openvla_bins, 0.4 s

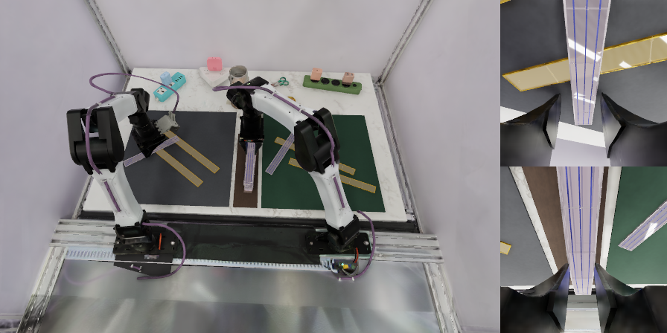R 3 -59 935, 0 49 87, 100 6 -3, 27. L -394 -64 1007, 1 49 87, 53 74 -42, 44. Camera 866, -1 -49 -87

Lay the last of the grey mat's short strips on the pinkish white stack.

128 128 128 128 128 128 62 128 128 128 127 128 128 134
